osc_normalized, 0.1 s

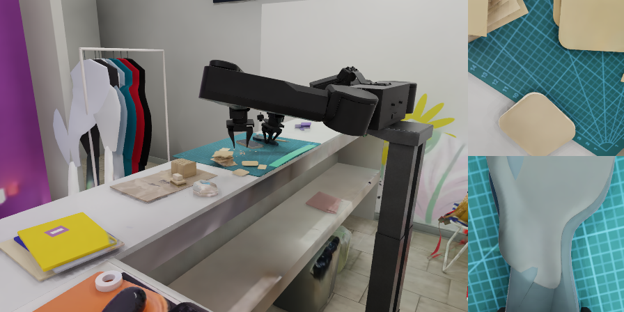R 582 -243 20, 26 -3 -97, -13 -99 0, 34. L 432 153 105, 3 -8 -100, -72 -69 4, 44. Camera -391 1124 441, 63 -72 -29, -75 -66 0

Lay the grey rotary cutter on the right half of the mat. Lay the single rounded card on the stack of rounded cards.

[-0.001, 0.001, 0.003, 0.000, 0.000, 0.000, 1.00, -0.015, 0.027, 0.007, -0.002, 0.016, 0.150, -0.04]
